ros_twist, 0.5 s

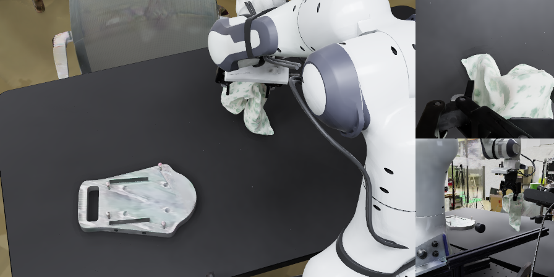R 568 58 172, -3 2 -100, 28 96 1, 89. Camera -267 341 1251, 56 -13 -82, -21 -98 0

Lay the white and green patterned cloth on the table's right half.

twist: {linear: {x: 0.001, y: 0.002, z: 0.002}, angular: {x: -0.01, y: 0.00, z: 0.00}}
gripper: {position: 0.034}
